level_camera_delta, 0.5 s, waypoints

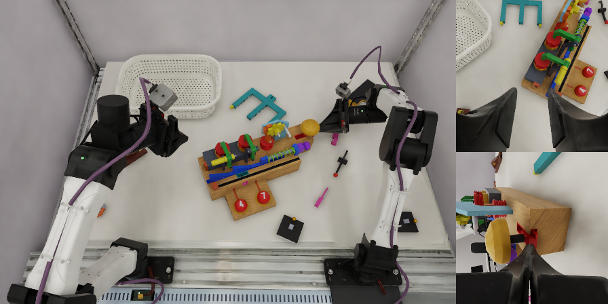R 280 883 603, -94 32 15, 34 92 20, 0. L -123 664 443, 64 42 64, 73 -7 -68, 37. Camera 958, -1 86 50, 100 1 0

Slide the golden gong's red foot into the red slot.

R497496500501500501500 L500500500500500500501
